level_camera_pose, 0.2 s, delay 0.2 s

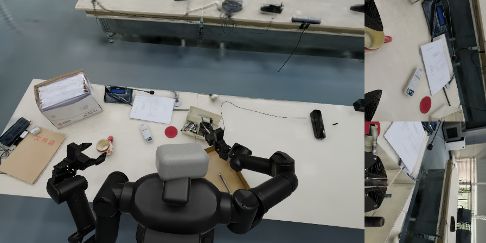R 151 1159 601, -41 30 86, 90 -1 43, 13. L -424 1067 402, 37 58 72, 88 4 -48, 92. Camera 1304, 2 88 47, 100 -2 0
R538790400459530586590499543013 L394767350537558572588504452092

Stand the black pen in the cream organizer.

R537790400459530586590500543025
